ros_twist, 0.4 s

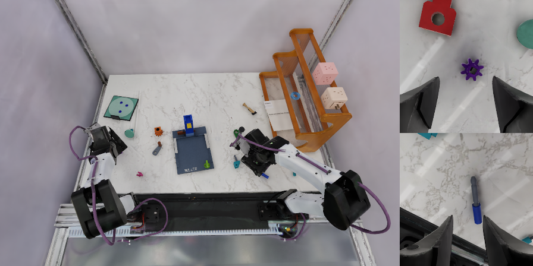R 164 -216 57, 18 7 -98, 72 -69 8, 34. L 264 418 58, 55 35 -76, 65 -75 13, 63. Camera -167 28 953, 50 0 -87, -1 -100 -1

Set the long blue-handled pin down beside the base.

right_twist: {linear: {x: -0.007, y: -0.046, z: -0.013}, angular: {x: -0.09, y: 0.19, z: 0.08}}
right_gripper: {position: 0.034}
left_twist: {linear: {x: -0.011, y: 0.064, z: -0.033}, angular: {x: 0.23, y: -0.15, z: -0.20}}
left_gripper: {position: 0.063}
